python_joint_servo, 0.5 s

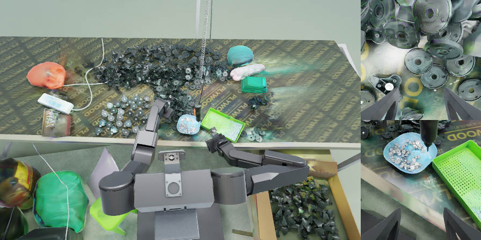R joints -26 63 71 -128 -54 -40 25, 340 -209 124, 67 32 -67, 43 -90 1, 54. L joints 41 8 -12 54 3 -19 -87, 555 44 51, 12 -7 -99, -55 -84 -1, 55. Camera -172 -28 1278, 49 -2 -87, -6 -100 -2
right.servo_j([-0.458, 1.091, 1.244, -2.241, -0.948, -0.695, 0.442])
right.gripper.move(0.054)
left.servo_j([0.712, 0.140, -0.204, 0.942, 0.060, -0.338, -1.525])
left.gripper.move(0.055)

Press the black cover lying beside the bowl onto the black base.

right.gripper.move(0.055)
left.servo_j([0.698, 0.143, -0.308, 0.919, 0.108, -0.210, -1.523])
left.gripper.move(0.057)
